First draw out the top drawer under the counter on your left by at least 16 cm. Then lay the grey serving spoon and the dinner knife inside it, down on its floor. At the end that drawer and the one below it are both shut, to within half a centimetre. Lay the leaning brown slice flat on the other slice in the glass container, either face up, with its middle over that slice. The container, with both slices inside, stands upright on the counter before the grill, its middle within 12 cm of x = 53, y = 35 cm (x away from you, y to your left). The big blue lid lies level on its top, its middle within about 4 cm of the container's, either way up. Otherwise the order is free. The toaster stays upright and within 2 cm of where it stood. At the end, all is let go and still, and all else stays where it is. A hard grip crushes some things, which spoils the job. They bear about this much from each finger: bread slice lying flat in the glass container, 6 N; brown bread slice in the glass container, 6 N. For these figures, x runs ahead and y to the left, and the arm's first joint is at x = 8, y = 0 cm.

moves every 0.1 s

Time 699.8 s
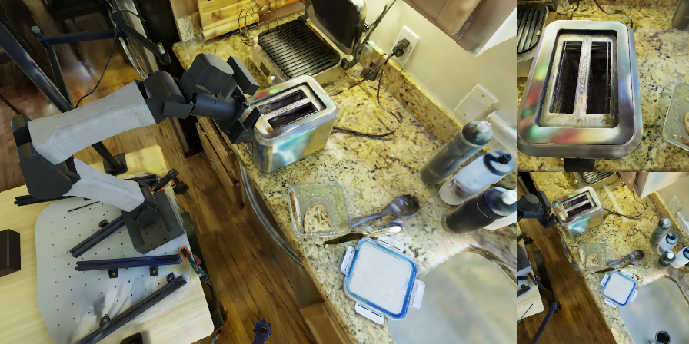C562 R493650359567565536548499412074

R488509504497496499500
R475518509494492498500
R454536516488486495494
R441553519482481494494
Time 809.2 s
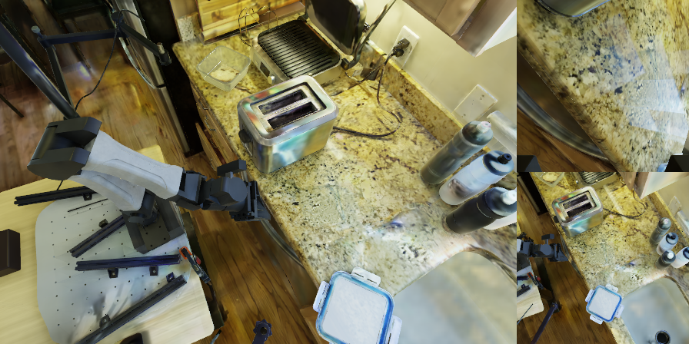C562 R506694312570567522571430488035

R516518445505490488506
R518517447506490485500
R526508446505490480506
R533499442504490476500
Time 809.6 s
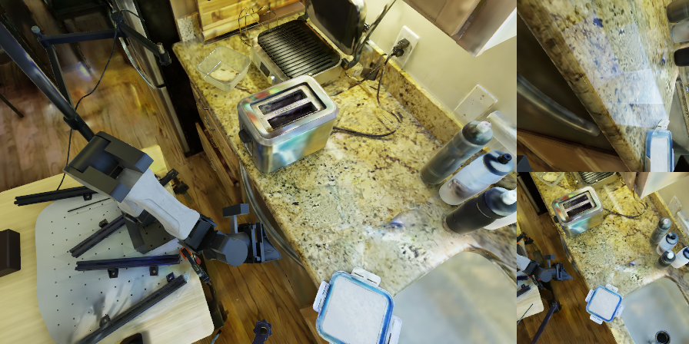C562 R515700283582551525556418484043

R533497438501491475506
R528500437500491475500
R521506437498491476506
R517509436497491477500
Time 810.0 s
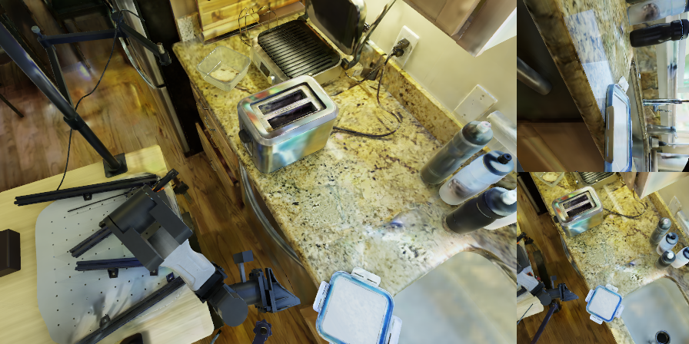C562 R525700258593529525532406489048

R513501448493491479500
R511491460491491480500
R507490484495492487500
R504498500501494495500
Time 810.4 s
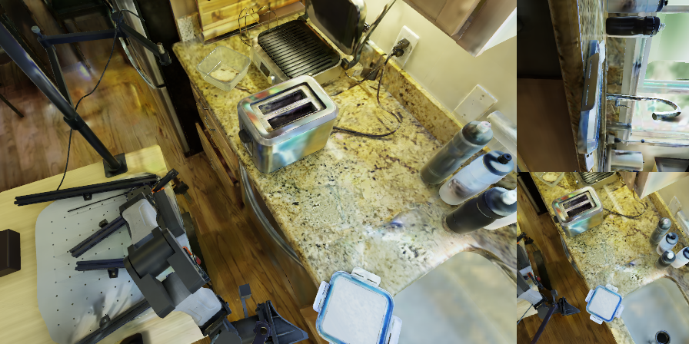C562 R529697239596508527507400505050

R501505509505495501500
R501507508505496501500
R501506506504498501500
R501506505504498502500
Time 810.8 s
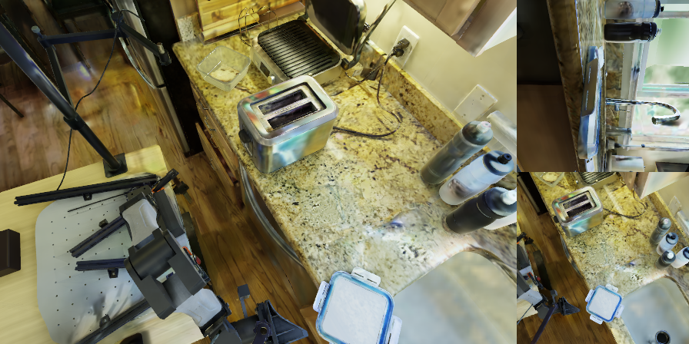C562 R529698240595507530507400503050

R501505504503499501500
R501503503
R501502502
hold
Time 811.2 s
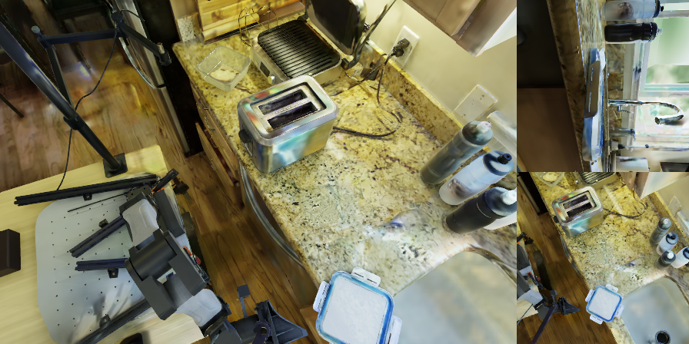C562 R529699241595507530508400500050

hold
hold
R505514503503500501500
R509527505507500501500
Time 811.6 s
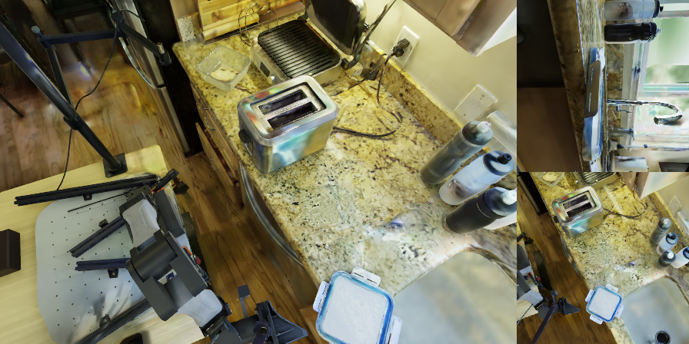C562 R530700241595506531507400500050

R512535507510500502500
R516522507506501500500
R518502504501502497500
R519489500497502495500
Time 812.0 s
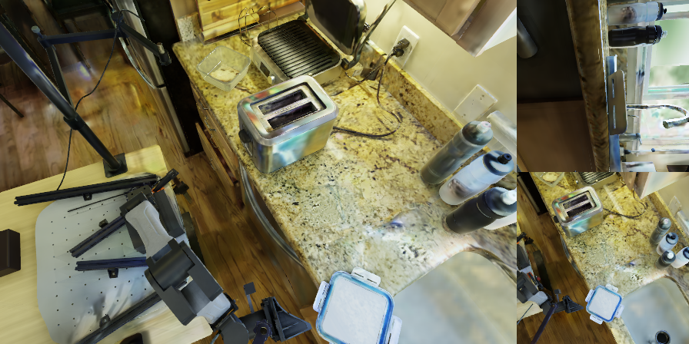C562 R534707244594504533505400496050

R515489498497503496500
R512496498499503498500
R511501499
R511501499
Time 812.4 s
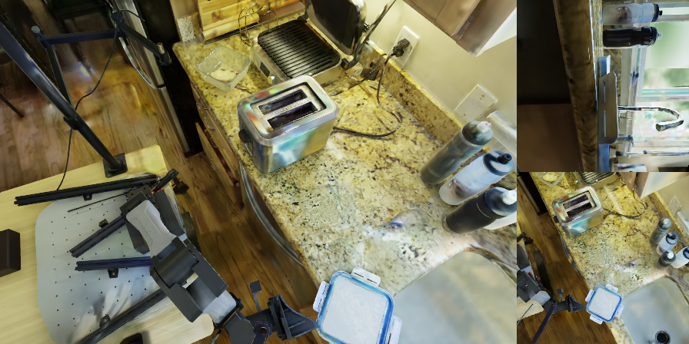C562 R538705245594502533502400498050

R511500499
R511499499500502499500
R510501499
R508502500
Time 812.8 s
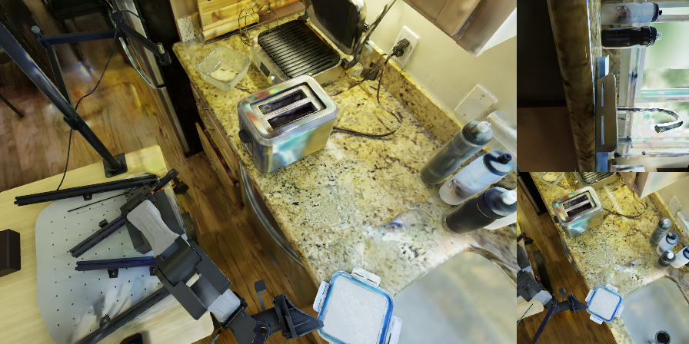C562 R541704246594501533501400499050

R505501499
R504500498
R503500497
R502501497
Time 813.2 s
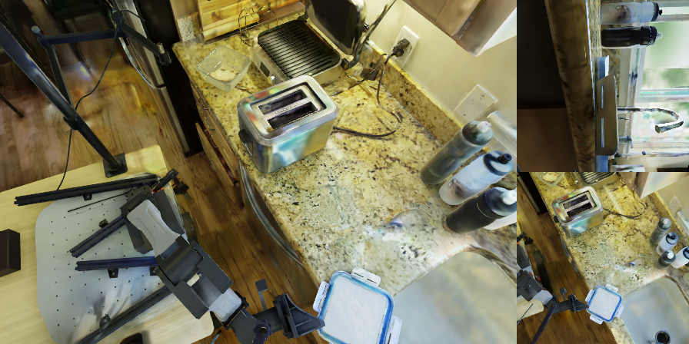C562 R542704246595501533501400498050

R502501498
R502501498
R502501499
hold
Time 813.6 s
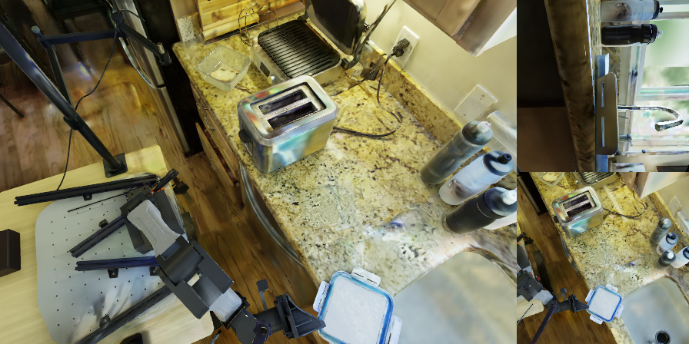C562 R542704245595501531501400498050

hold
hold
hold
hold
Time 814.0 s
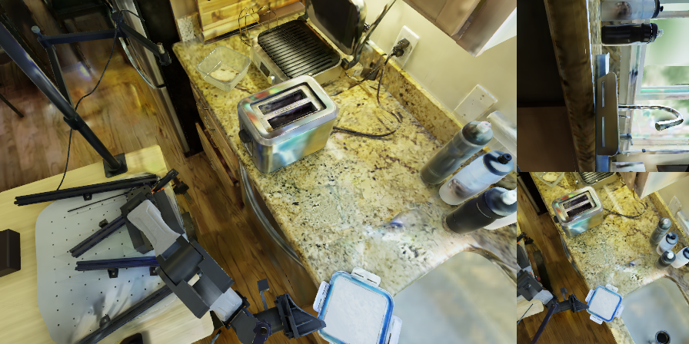C562 R542704245595501531501400498050

R500500500500500500460
R500500500500500500460
R500500500500500500465
R500500500500500500486
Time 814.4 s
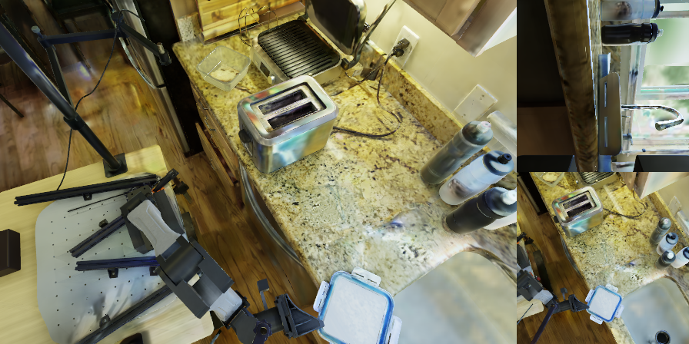C562 R542705245595501531501400498010

R500500500500500500491
R500500500500500500491
R500500500500500500491
R501490502499500499491
R502480505
R503473507
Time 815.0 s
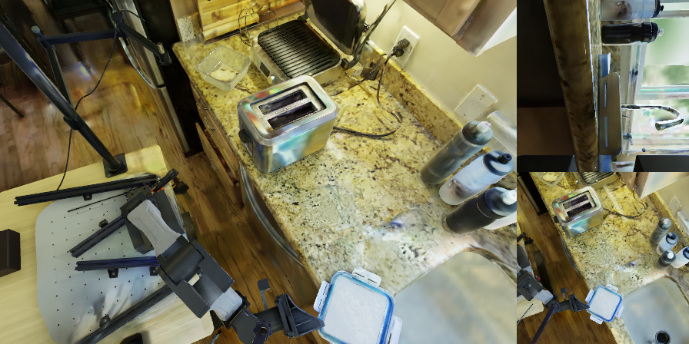C562 R543704246595501531502400498010

R504466509500500500491
R502468507
R501472504498500498491
R498478501497500497491
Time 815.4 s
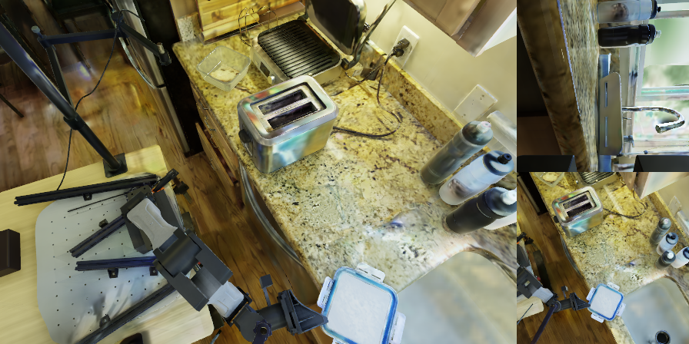C562 R544701248595502531503400497010

R497481500
R497481501
R497481501
R498482500498500498491
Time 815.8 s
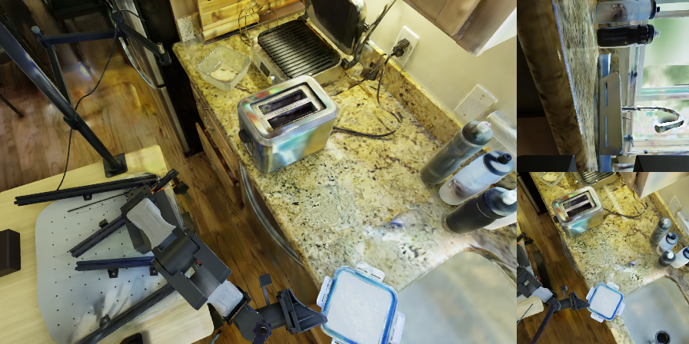C562 R544700248595502531503400496010

R500485499
R500492499
hold
R499503500
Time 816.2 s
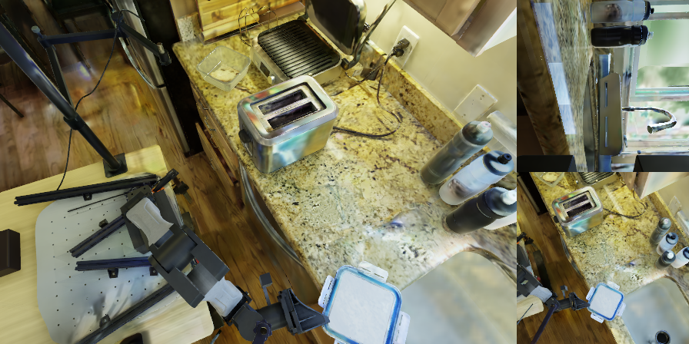C562 R544696248595501531501400498010

R499503500
R499503500
R500502500
R500502501
R500502500
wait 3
R498495511
R496490523
R492473541
R493455556
